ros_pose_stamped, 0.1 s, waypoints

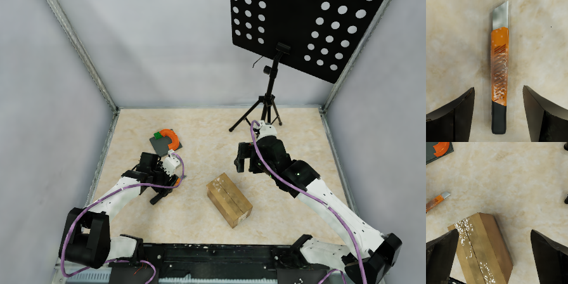R 284 -113 260, 72 33 -61, 23 -94 -23, 89. L 274 219 55, 38 -35 -86, -68 -73 0, 57. Camera -111 -12 986, 54 3 -84, 1 -100 -3
right_pose: {position: {x: 0.2842, y: -0.1131, z: 0.2605}, orientation: {x: -0.895, y: -0.057, z: -0.413, w: 0.157}}
right_gripper: {position: 0.0888}
left_pose: {position: {x: 0.2737, y: 0.2188, z: 0.0550}, orientation: {x: 0.897, y: -0.351, z: 0.250, w: 0.096}}
left_gripper: {position: 0.0569}

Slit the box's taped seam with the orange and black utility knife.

right_pose: {position: {x: 0.2843, y: -0.1131, z: 0.2607}, orientation: {x: -0.895, y: -0.057, z: -0.414, w: 0.157}}
left_pose: {position: {x: 0.2715, y: 0.2195, z: 0.0491}, orientation: {x: 0.896, y: -0.360, z: 0.240, w: 0.097}}
left_gripper: {position: 0.0557}
